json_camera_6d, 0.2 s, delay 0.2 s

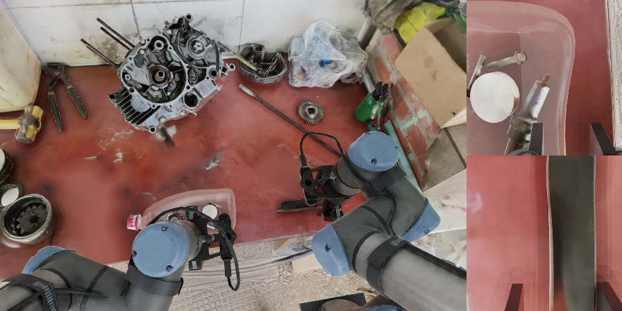R 230 129 822, -8 45 89, -11 -89 44, 47. L -77 192 745, 10 19 98, 9 98 -20, 30. Camera 795, 8 -45 -89
{"right": {"position": [0.230, 0.129, 0.822], "rotation": [-0.991, 0.062, -0.119, -0.109, -0.890, 0.443], "gripper": 0.047}, "left": {"position": [-0.077, 0.192, 0.745], "rotation": [0.991, -0.105, -0.084, 0.086, 0.976, -0.198], "gripper": 0.030}}

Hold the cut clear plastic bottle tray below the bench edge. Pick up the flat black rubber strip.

{"right": {"position": [0.231, 0.121, 0.807], "rotation": [-0.991, 0.063, -0.119, -0.110, -0.890, 0.442], "gripper": 0.055}, "left": {"position": [-0.078, 0.186, 0.725], "rotation": [0.991, -0.106, -0.084, 0.087, 0.977, -0.197], "gripper": 0.030}}
